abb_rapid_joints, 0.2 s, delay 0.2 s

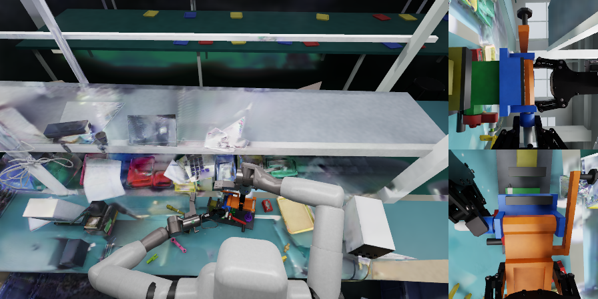R joints 115 11 -123 -84 73 60 41, 423 -33 182, 0 -1 -100, 98 -19 0, 62. L joints -29 62 65 -103 -133 27 -25, 379 46 172, 32 -95 -1, 1 0 100, 20. Camera -52 57 1192, 63 0 -77, 2 -100 1
T_ROB_R: MoveAbsJ [114.5,11.4,-122.6,-84.3,72.9,59.9,40.8], vmax, fine, tool0;
T_ROB_R: g_MoveTo 62.1;
T_ROB_L: MoveAbsJ [-29.1,61.9,65.1,-103.3,-132.9,26.7,-25.2], vmax, fine, tool0;
T_ROB_L: g_MoveTo 19.6;

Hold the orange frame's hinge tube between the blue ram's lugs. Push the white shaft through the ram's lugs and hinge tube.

T_ROB_R: MoveAbsJ [114.5,11.4,-122.7,-84.3,72.9,59.9,40.7], vmax, fine, tool0;
T_ROB_R: g_MoveTo 20.4;
T_ROB_L: MoveAbsJ [-29.6,61.2,65.1,-102.4,-133.0,27.2,-25.0], vmax, fine, tool0;
T_ROB_L: g_MoveTo 0.0;
